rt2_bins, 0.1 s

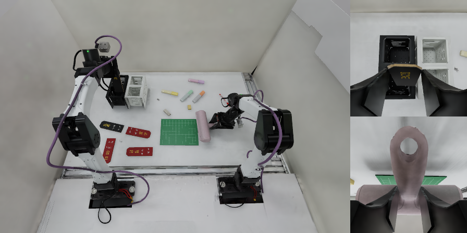R 306 -214 57, -1 34 -94, -100 -2 1, 29. L 544 314 257, 85 -8 -53, -7 -100 4, 49. Camera -110 19 852, 52 -3 -85, -4 -100 0

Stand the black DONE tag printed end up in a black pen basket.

0 128 128 128 128 128 128 255 128 129 128 129 127 128 144
